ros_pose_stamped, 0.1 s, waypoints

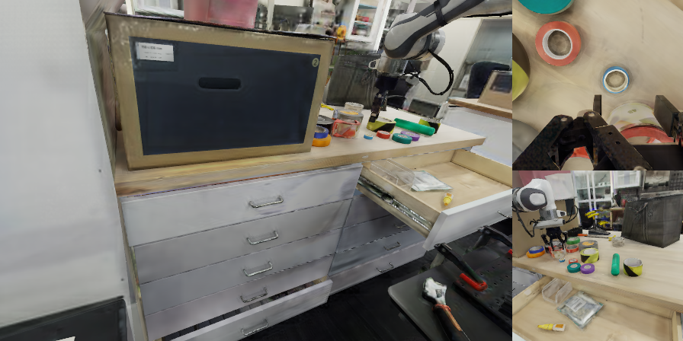R 676 -136 83, 2 -1 -100, -53 85 -2, 51. Camera 33 705 311, 78 -42 -47, -43 -90 10
pose: {position: {x: 0.6756, y: -0.1360, z: 0.0833}, orientation: {x: -0.275, y: 0.961, z: -0.008, w: 0.009}}
gripper: {position: 0.0506}

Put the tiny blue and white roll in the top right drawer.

pose: {position: {x: 0.6777, y: -0.1407, z: 0.0891}, orientation: {x: -0.289, y: 0.957, z: 0.000, w: 0.002}}
gripper: {position: 0.0498}
